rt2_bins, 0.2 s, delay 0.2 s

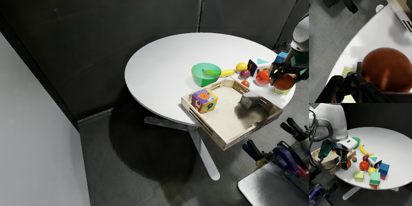R 399 -149 94, 1 -1 -100, 64 77 0, 68. Camera 145 538 554, 66 -25 -71, -42 -90 -8

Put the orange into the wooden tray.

0 142 145 129 128 128 128 173
